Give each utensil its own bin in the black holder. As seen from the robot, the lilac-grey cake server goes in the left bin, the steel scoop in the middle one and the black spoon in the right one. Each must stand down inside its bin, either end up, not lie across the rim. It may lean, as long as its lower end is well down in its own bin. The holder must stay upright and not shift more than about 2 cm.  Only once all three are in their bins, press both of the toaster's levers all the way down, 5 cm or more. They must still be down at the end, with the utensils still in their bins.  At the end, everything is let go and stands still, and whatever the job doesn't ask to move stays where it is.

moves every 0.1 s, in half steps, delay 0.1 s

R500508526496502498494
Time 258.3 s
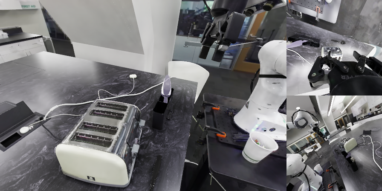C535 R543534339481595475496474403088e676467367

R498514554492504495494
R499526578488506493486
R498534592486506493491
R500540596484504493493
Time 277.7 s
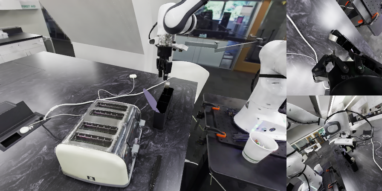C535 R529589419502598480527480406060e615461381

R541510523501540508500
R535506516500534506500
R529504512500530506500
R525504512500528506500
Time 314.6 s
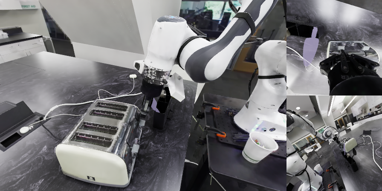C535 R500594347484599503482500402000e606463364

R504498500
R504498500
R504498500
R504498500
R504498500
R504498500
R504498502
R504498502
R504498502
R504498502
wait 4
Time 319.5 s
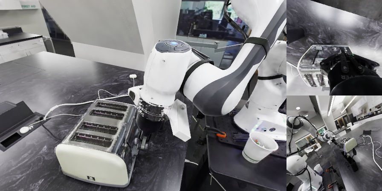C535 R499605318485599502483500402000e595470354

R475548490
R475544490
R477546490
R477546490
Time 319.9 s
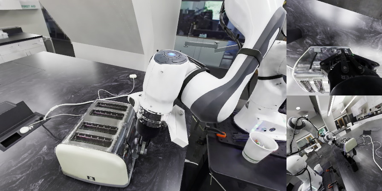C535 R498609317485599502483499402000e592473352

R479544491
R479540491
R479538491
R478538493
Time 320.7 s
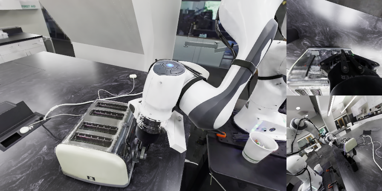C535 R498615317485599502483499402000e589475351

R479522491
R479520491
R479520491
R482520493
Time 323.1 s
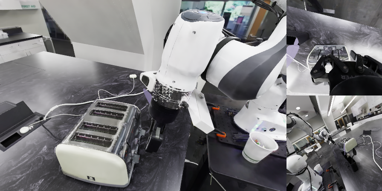C535 R506589314483598504480500402070e608463357

R504496504
hold
R496502502
R496504500
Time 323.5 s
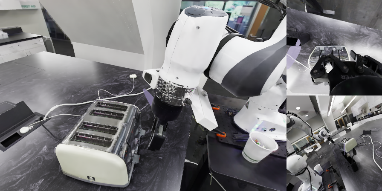C535 R508588314483599503480500402070e609463358

R496504498
R496504498
R496504498
R496504498
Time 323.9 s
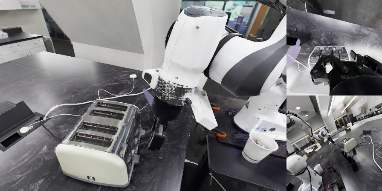C535 R508588314484599503481500402070e609463358

R496504498
R496504498
R496504498
R496502498
R496502498
R496500498
R494500498
R494500498
R494498498
R496500498
hold
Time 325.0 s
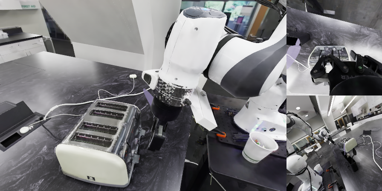C535 R508588314484599503481500402070e609463357

hold
hold
hold
hold
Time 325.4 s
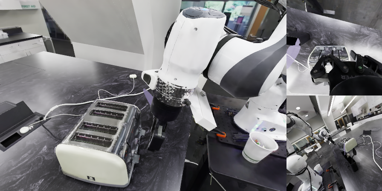C535 R507588314484599503481500402070e609463357

hold
hold
hold
hold
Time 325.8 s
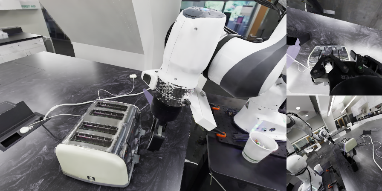C535 R507588314484599503481500402070e609463357

done
